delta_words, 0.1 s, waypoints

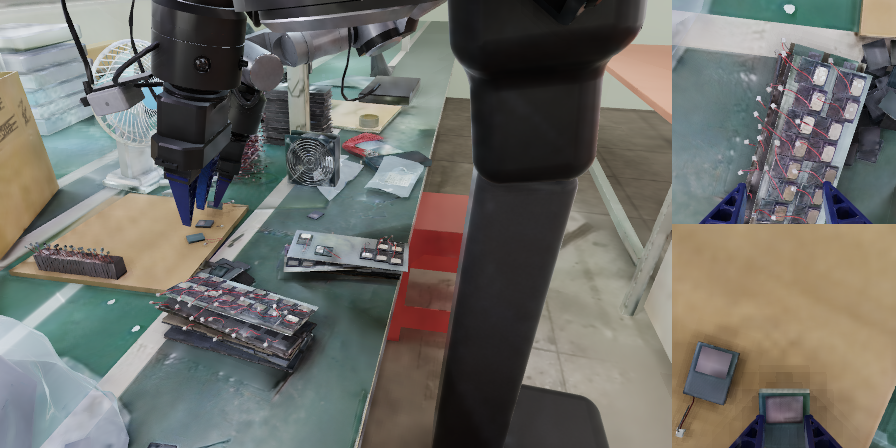R -247 419 848, -39 91 -11, -21 3 98, 22. L -172 254 490, -24 97 3, 12 -1 99, 40. Camera 461, 0 49 87, 100 0 0

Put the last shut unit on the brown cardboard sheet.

R down 12 away 3 tipaway 0 open 12 L right 0 tipaway 0 open 1
